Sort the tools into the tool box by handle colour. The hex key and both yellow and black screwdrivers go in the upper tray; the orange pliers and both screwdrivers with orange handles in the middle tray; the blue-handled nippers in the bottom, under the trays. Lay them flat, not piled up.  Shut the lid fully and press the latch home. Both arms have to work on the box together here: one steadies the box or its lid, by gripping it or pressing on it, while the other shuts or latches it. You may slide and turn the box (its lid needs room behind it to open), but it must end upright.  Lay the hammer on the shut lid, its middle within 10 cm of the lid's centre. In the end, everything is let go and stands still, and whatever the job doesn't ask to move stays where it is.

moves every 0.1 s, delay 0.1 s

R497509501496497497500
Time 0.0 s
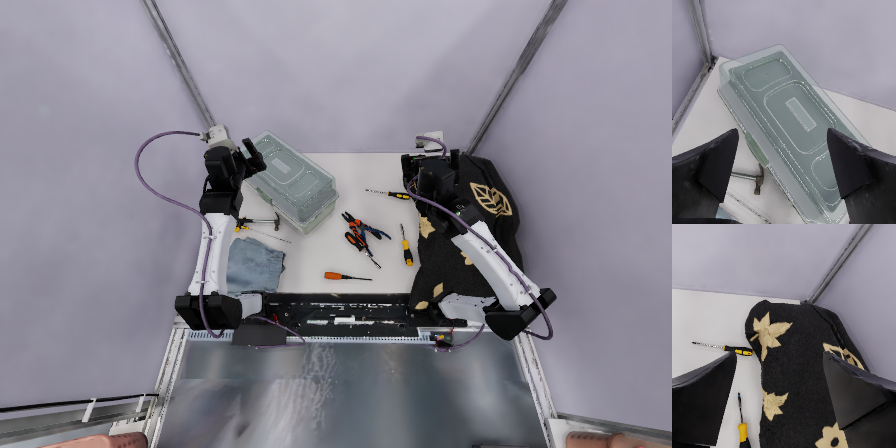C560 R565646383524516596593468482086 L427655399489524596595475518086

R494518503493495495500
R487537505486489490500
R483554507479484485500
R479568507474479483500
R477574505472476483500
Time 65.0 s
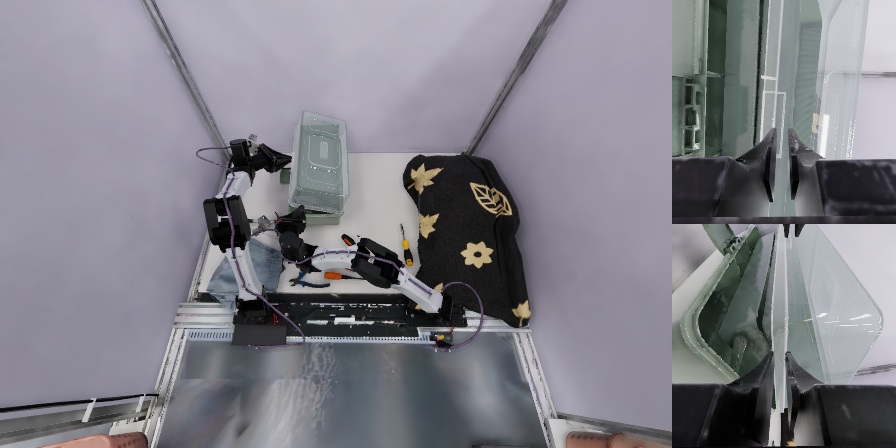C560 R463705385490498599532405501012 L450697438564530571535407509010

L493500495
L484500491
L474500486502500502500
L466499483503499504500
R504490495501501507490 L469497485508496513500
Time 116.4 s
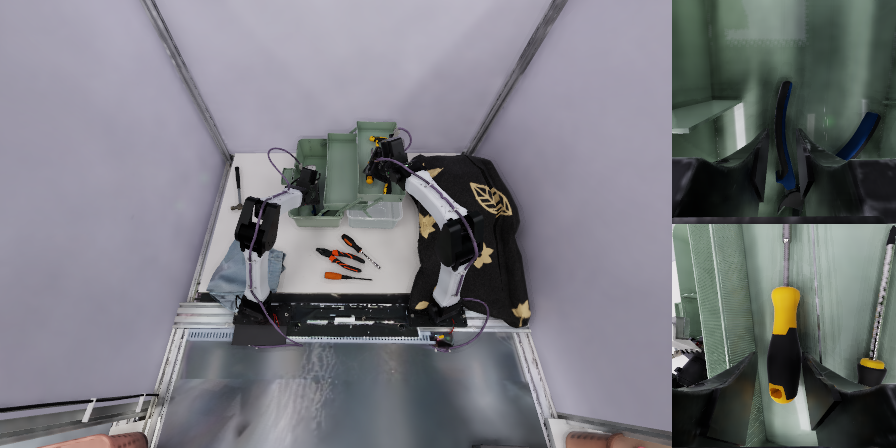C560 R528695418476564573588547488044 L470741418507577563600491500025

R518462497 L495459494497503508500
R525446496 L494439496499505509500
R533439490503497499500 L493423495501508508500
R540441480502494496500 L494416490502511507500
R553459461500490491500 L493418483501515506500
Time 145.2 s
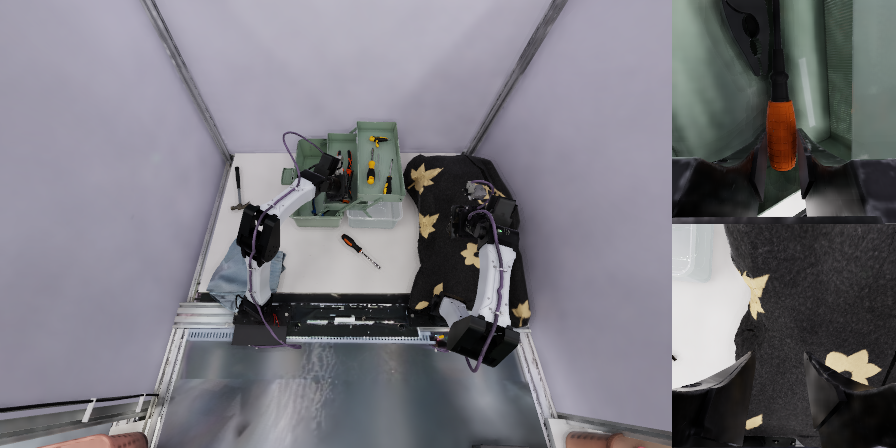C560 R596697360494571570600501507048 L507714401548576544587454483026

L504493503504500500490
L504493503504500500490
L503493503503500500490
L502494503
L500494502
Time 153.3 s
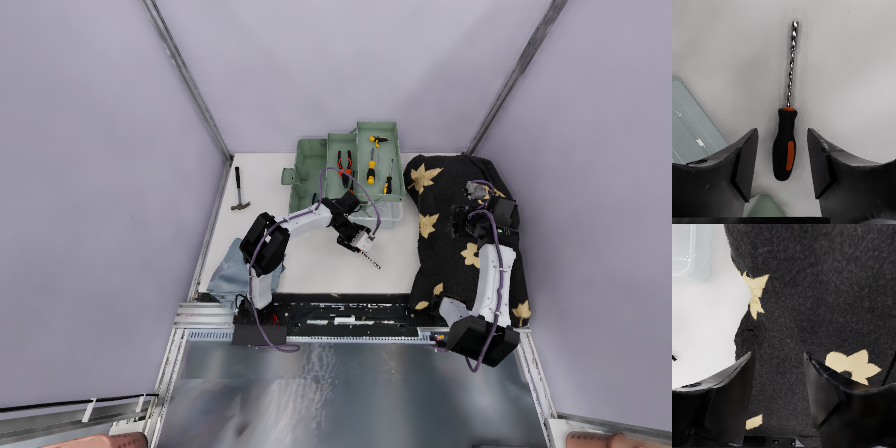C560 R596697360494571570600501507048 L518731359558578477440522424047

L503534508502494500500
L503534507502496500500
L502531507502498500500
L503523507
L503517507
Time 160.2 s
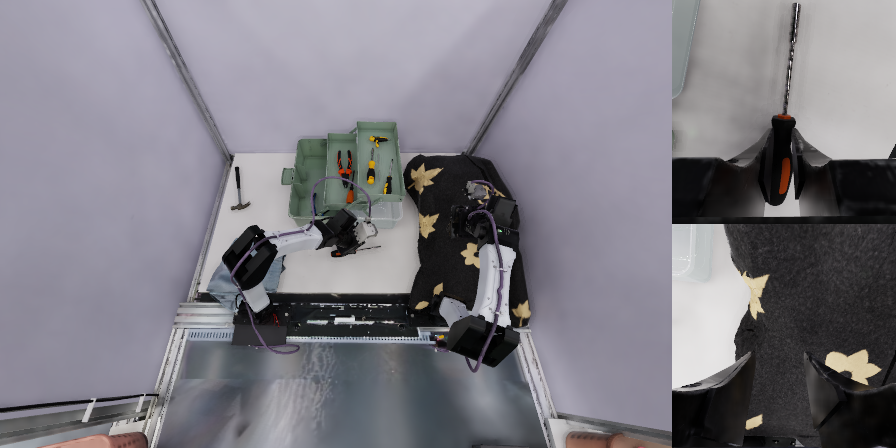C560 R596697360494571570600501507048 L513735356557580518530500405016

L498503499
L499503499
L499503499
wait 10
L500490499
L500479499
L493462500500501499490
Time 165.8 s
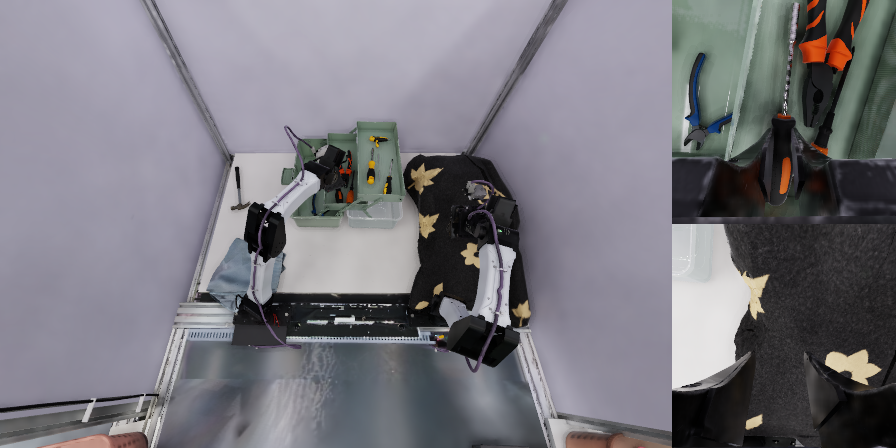C560 R596697360494571570600501507049 L496710414509577563593471522016

L498502502
L498503501
L498502501
L499502501
L499502500
L499502500
L499502500
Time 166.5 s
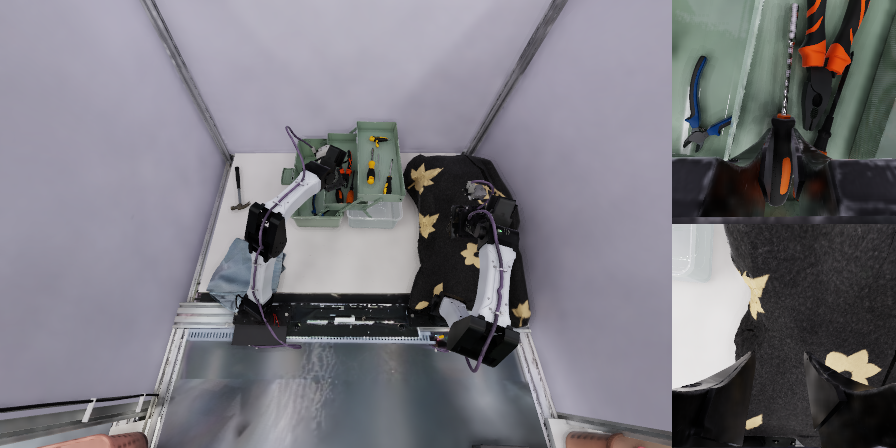C560 R596697360494571570600501507049 L496710415508576564593471523016

L499502500
L499502499
L499502498
L499501497
L499501498
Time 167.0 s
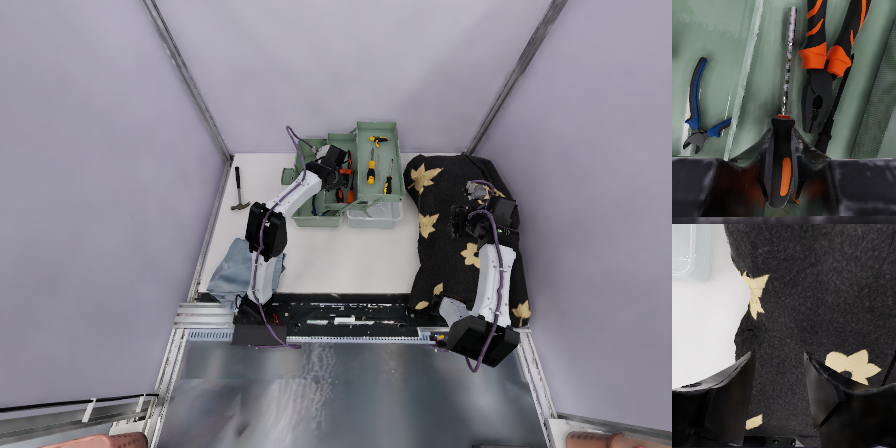C560 R596697360494571570600501507049 L496711416507576564593472523016

L499501498
L499501498
L499501498
L499501498
L499501498
L499500498
R493503503501501500500 L499501498499500500516
R486506507503503500500 L499501498499500500516
R473513514507508502500 L495489497500500500516
R464517520510512503500 L494476499
R459518524515518507500 L490456501
R460515528520523510500 L487437503504501497500
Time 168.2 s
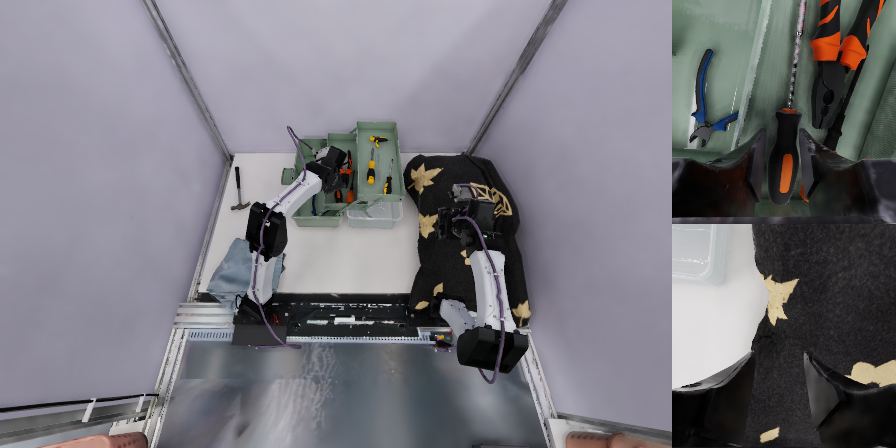C560 R585703362493569572600502508049 L495712413505579561594475524031

R462513528524528516500 L477437516504499489500
R463509528528531521500 L468450524502498482500
R467504526530533527500 L454477536499496475500
R469500524530533531500 L448490547499496470500
R475496522529532536500 L448498553502497467477
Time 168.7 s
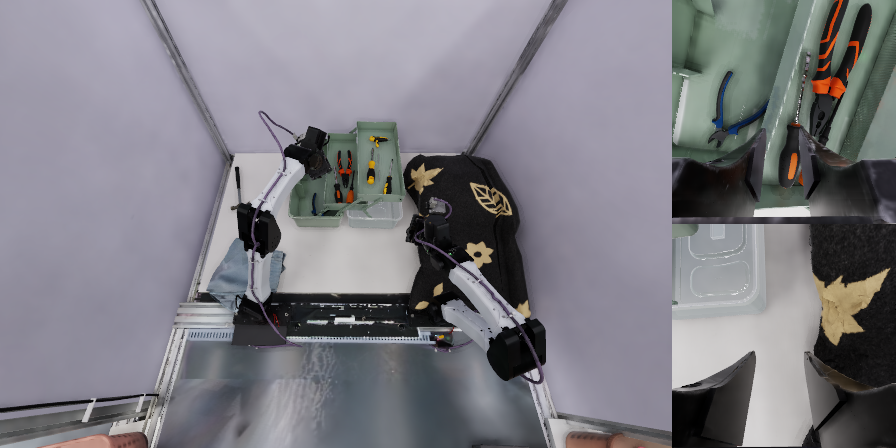C560 R566715366498554584598519491049 L481698422511578561588463531031

R478495521527531539500 L453503558505499466477
R482494519525528541500 L455503555509501465474
R483494517523526543500 L454499551512503466491
R486492516521523545500 L449494544516504466500
R487490515520521546500 L443492538518504467500
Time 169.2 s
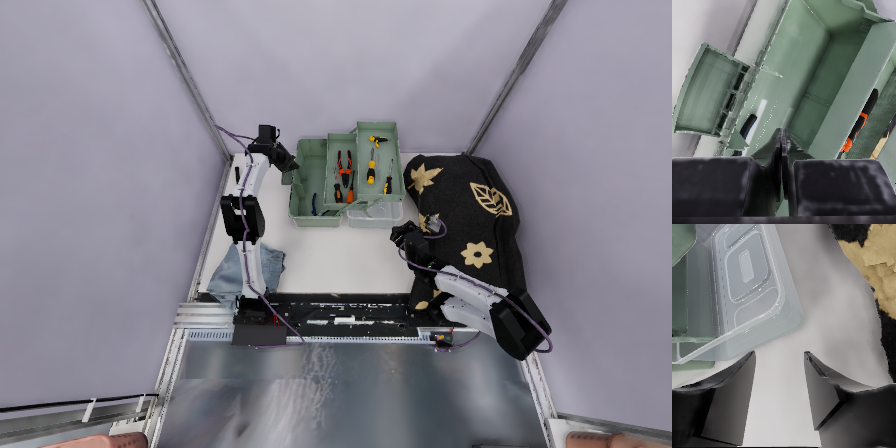C560 R555722370505536593578557474049 L453708440530574561567439542000

R489489514519519547500 L441498526520504468500
R490489512518517547500 L441504517520505469500
R493488510516515545500 L456517503519509471500
R495486509515513543500 L471523497519512473500
R497484507514511539500 L490525489517515476500
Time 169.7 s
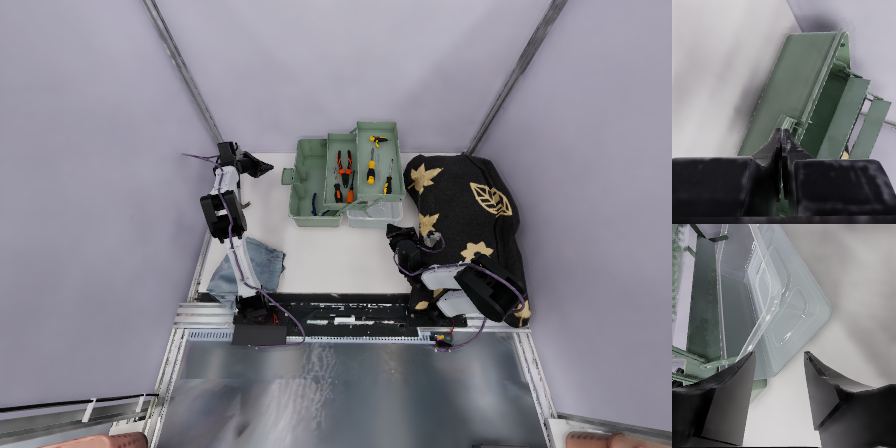C560 R550725374508526596539588473049 L424719446548553570539416538000

R498486505512509535500 L502522485516517478500
R499488503510508529500 L509512485515516482500
R500488502509507525500 L507504486515515485500
R502490500507505518500 L506493490514511490500
R504492499505504511500 L502485495512508494500
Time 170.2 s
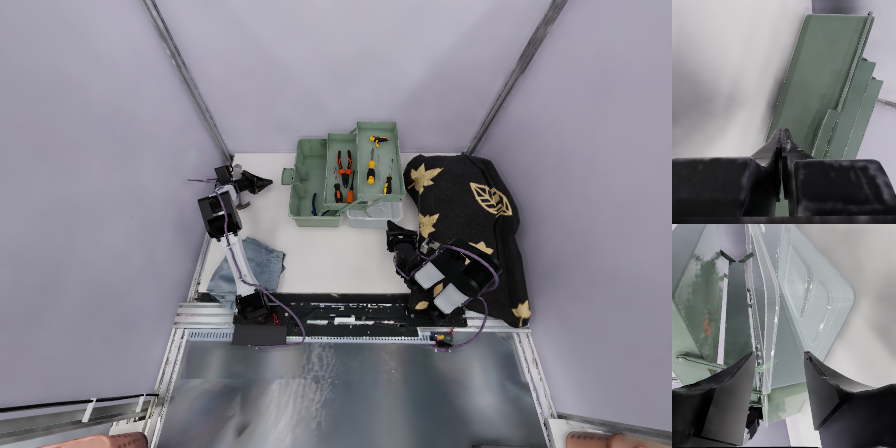C560 R548724376507519598505598480049 L422735441565537567522407530000

R505494499503503506500 L502482497510506496500
R504496499502503503500 L503481498509506497500
R505499498501503502500 L503483498508505498500
R505499498501503501500 L503484498508505498500
R504500498 L502486499507504498500
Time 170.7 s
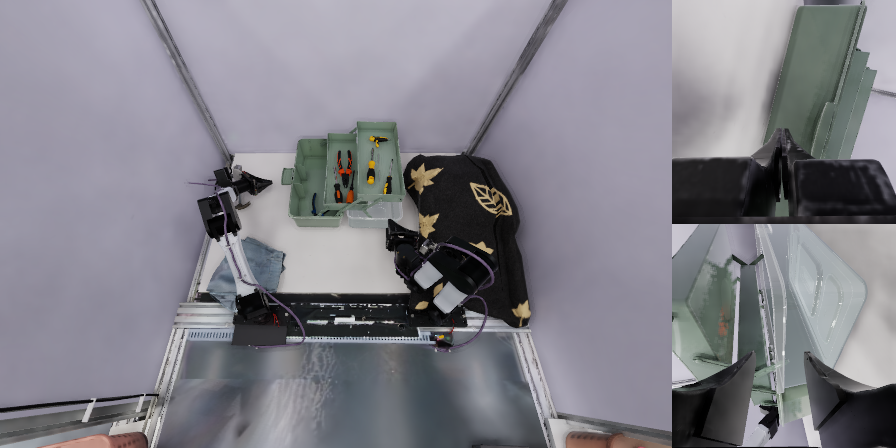C560 R548722376507516598497599484049 L422734440568531566519405525000

R503501498 L501489499505503499500
R501502499 L500493499503502499500
R501502499 L500496499
R500502500 L500498500
hold
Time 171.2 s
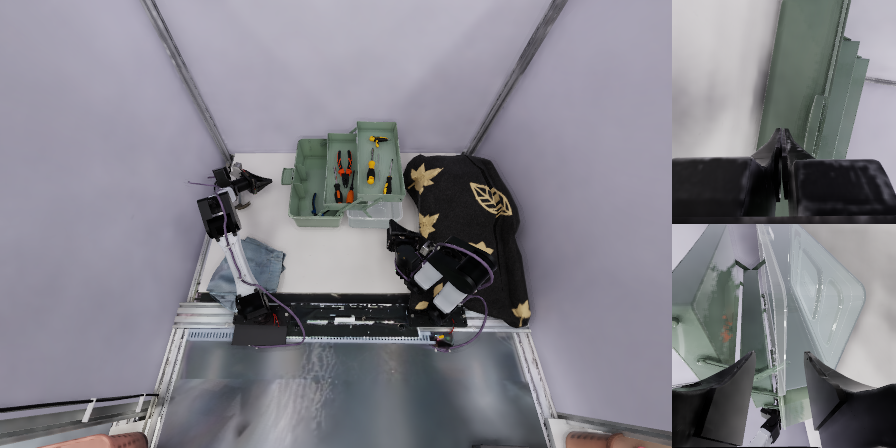C560 R549722375510516598496599485049 L423731440571526565518403519000

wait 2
R499501507
R499501515
R499501522
R496496528
R493493522502497501500
R492493514502496501500
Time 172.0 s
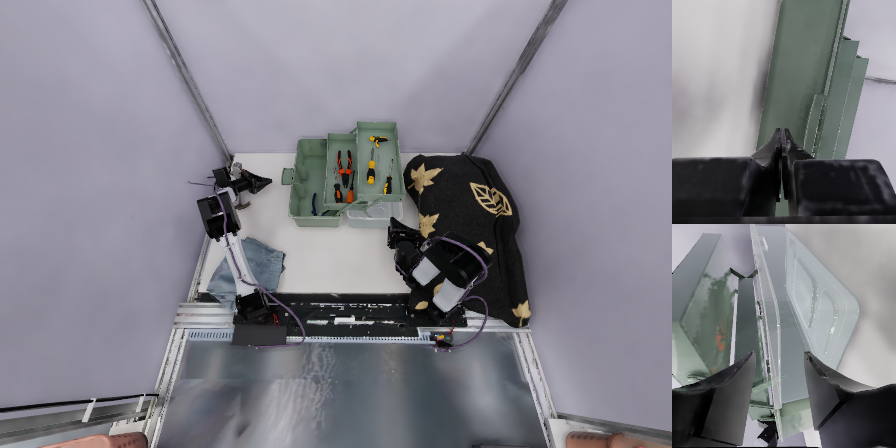C560 R551724380512518598496598483049 L423731440571526565518403518000

R492495507501496500500
R493495506501497500500
R494494506
R495494506
R496495505501498499460
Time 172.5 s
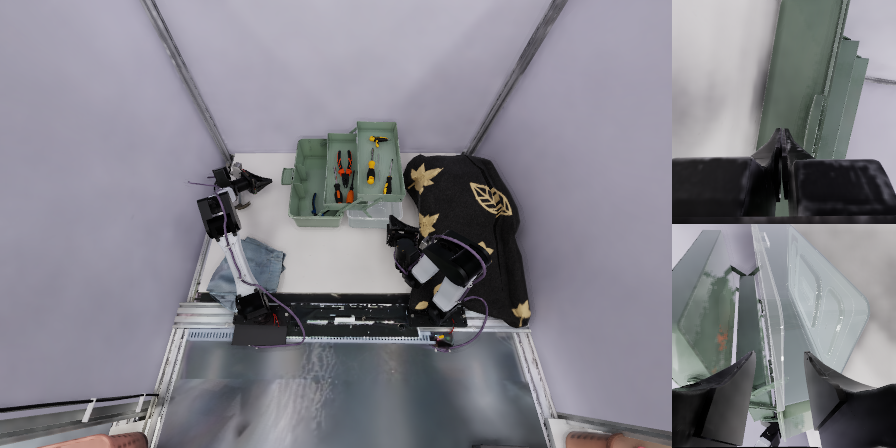C560 R550723381510517598495598483049 L423731440571526565518403518000

R498497503500498499460
R499499501500499499461
R499495501502500501487
R500495501502500500487
R499495501502500500487
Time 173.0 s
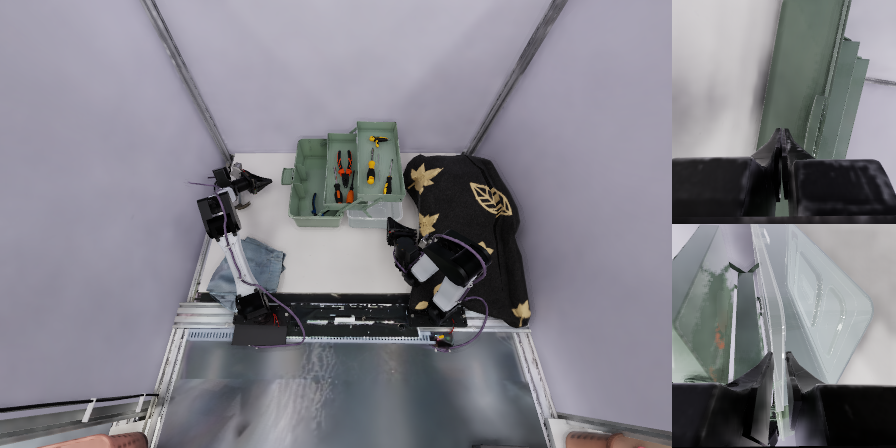C560 R549723382509518598497598482013 L423732440571526565518404519000

R499496501
R499496501
R499496501
R499496501
R499496501
R499496501
R499496501
R499496501
R499484501502498493490
R498472500504497485490
R495458501506494476490
R493445501509492471490
R489440502510491469490
R484439502511491468490
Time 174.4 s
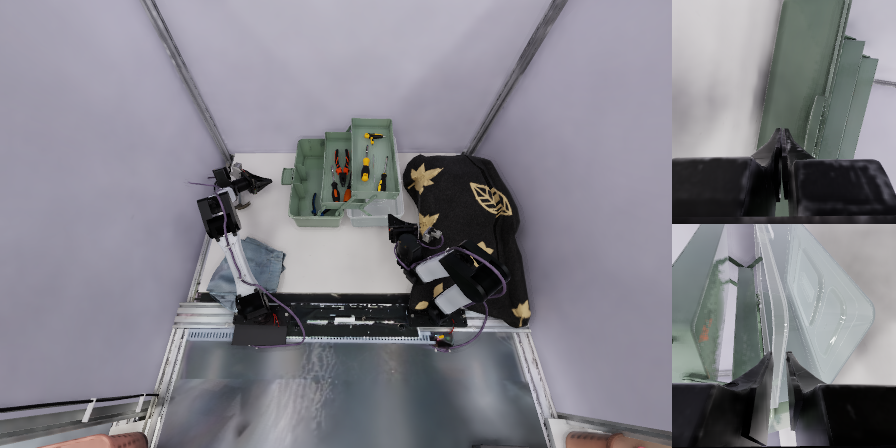C560 R549715382507514599521597485014 L423732440571527565518404519000

R477441503508491468490
R473443503506491467490
R467445502502491467490
R463450500499491467490
R460457499497493468490
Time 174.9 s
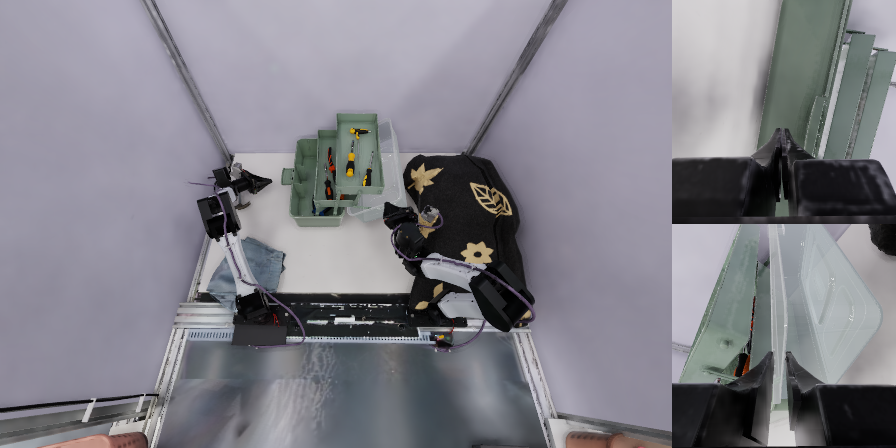C560 R542696384503505600560580495012 L423732440571527565518404519000

R459463498495495468490
R458470497496498468490
R457473498498500468490
R456478498500501469490
R455481499501502469490
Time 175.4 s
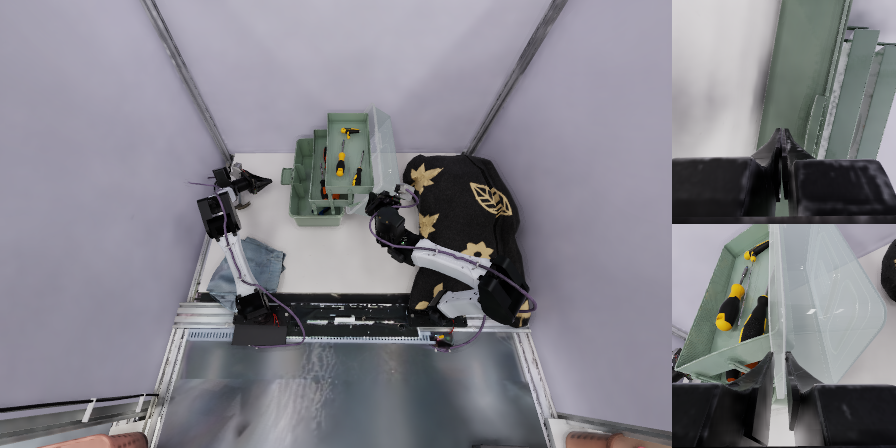C560 R527682385501507600589546496012 L423732440571527565518404519000

R455485499502502469490
R454488500502502469490
R455493500502502469490
R455496500502501469490
R455501501503501469490
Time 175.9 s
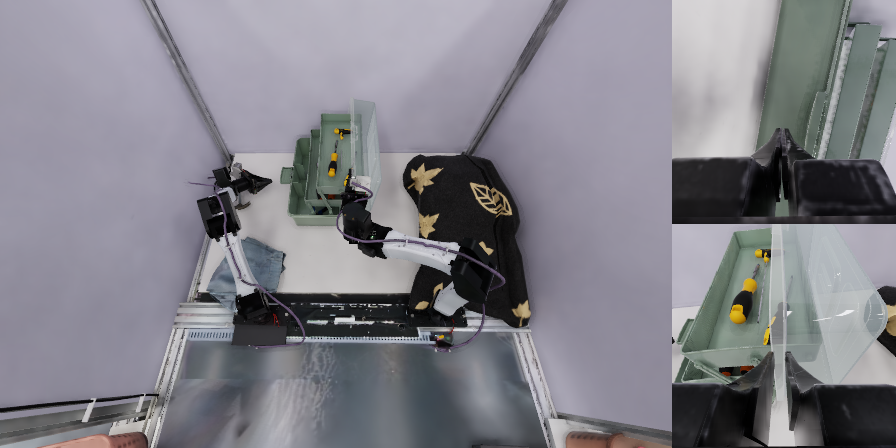C560 R508676385503503600600506497012 L423732440571527565518404519000

R456505501503501468490
R456509502503501468490
R457513502503500468490
R458518501503500468490
R459521501503499468490
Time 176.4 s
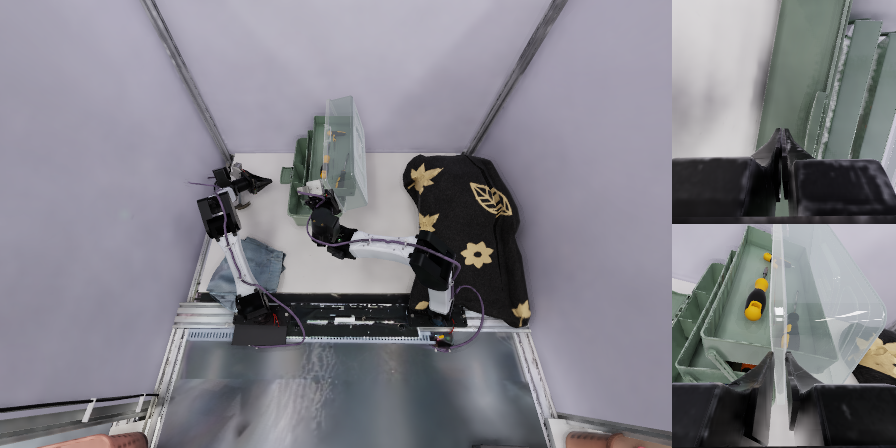C560 R489679385502498600593464497012 L423732440571527565518404519000

R461525501502498467490
R462529502502498467490
R465533502502497467490
R467536502501497466490
R471540502501496466490
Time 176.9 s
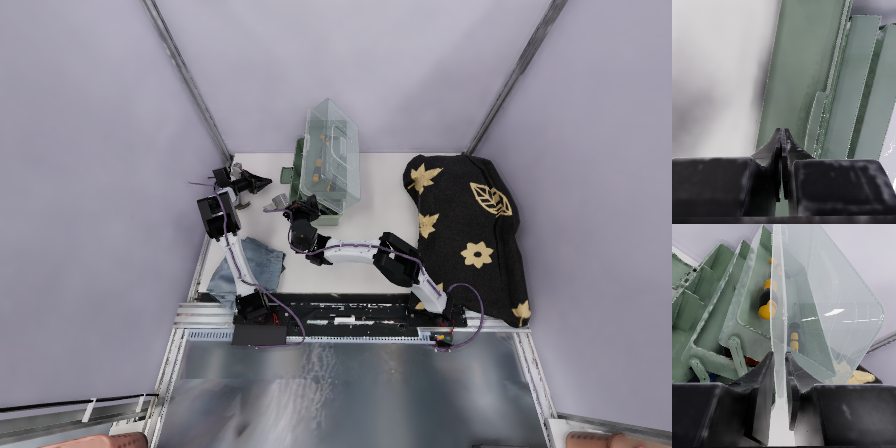C560 R473688385498494600571430497012 L423732440571527565518404519000

R473543503500496465490
R478545503500496466490
R482545503499497467490
R487542503499497470490
R491539503499498473490
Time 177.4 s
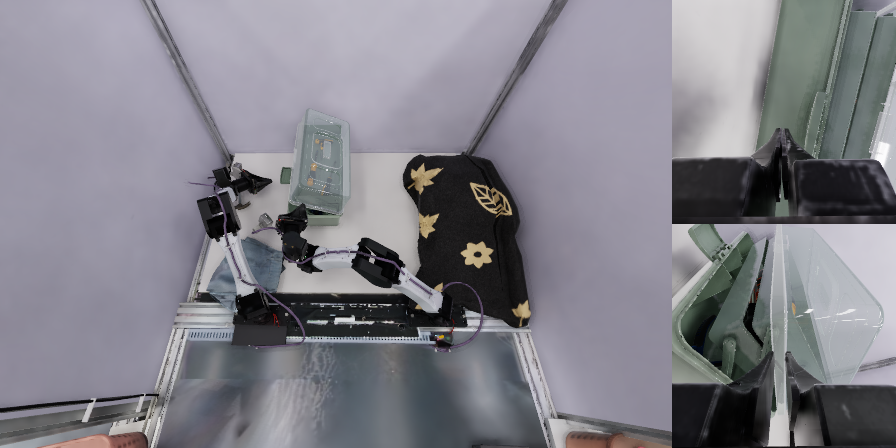C560 R463704385490495599536407499012 L423732440571527565518404519000

R494536503499498476490
R496534504499499477490
R499523504499499485490
R501513504499500491490
R502504504499501497490
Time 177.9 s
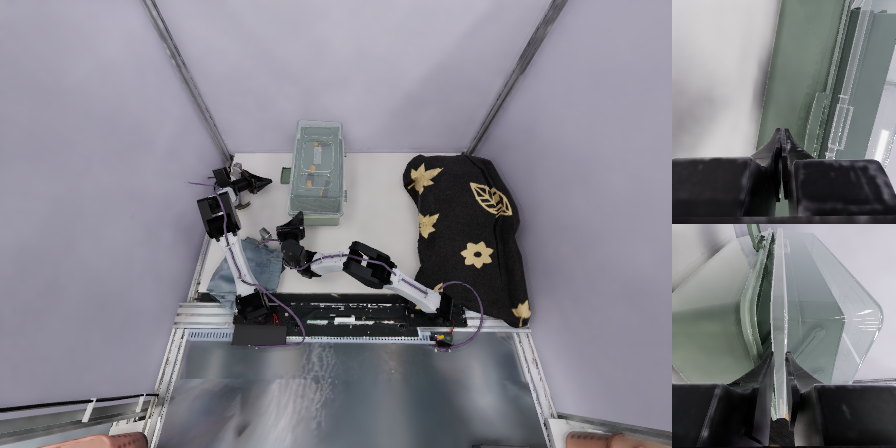C560 R460716385486498599508400499012 L423732440571527565518404519000

R502501504
R502501504
R502501504
R502501504
R502501503
R502501503
R502501503499501499514 L504503500500499500500
R502501503499501500505 L509507500
R502502495499495499500 L512510500500498501500
R503506486499490499495 L514514500
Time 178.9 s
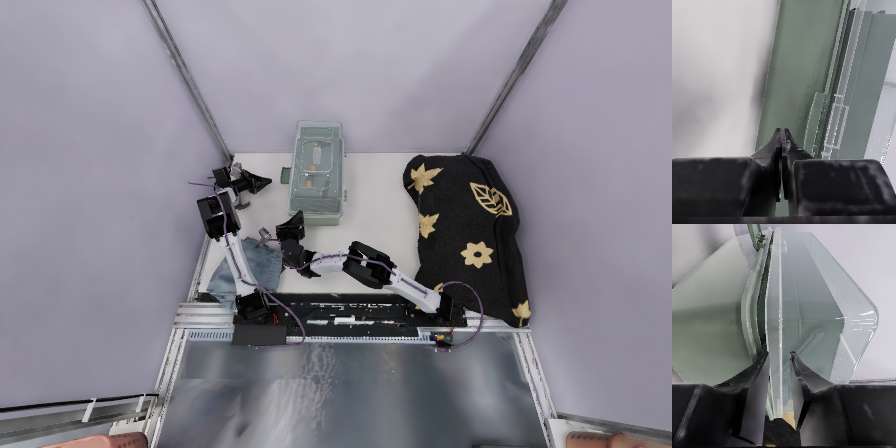C560 R460716385486499599506400499020 L423731440571526566518404519000

R504506479500485499500 L517514501
R504505472500483499500 L518513502500498501500
R503492472496484498500 L518511501
R500478474493486498500 L518510501
R497459479489487498500 L519507501
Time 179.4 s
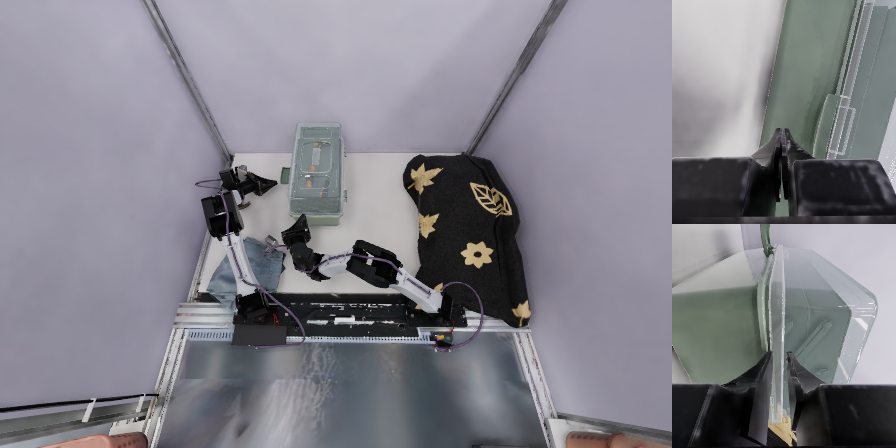C560 R463718383473501596499400501015 L429735439570527566518404521000

R493447482487488498500 L519504502
R494449484485488496500 L519503501
R495459484483489492500 L519503501
R494467486482489490500 L517503501
R496471488481490488500 L517502500
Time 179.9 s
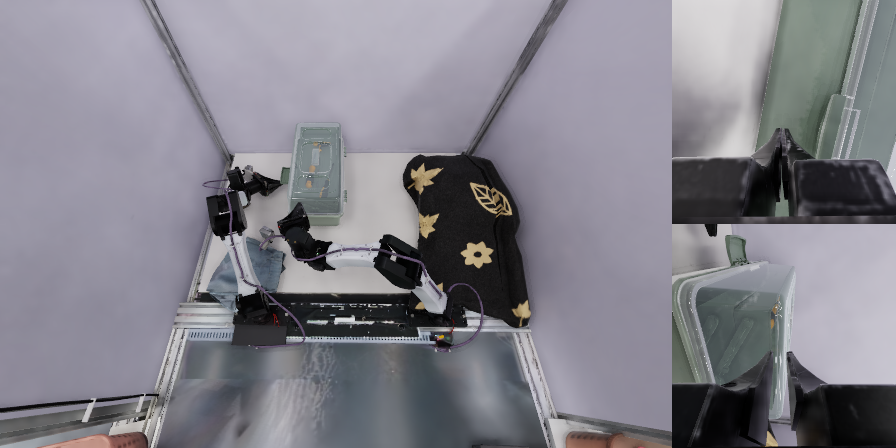C560 R462694381463512592497401512015 L435735440570527566518404520000

R499481498483491490500 L512495500
R500489507486493491500 L508487500
R502503519489495493500 L503479501
R501513526492496495500 L502475500
R496521526494496497500 L502478499
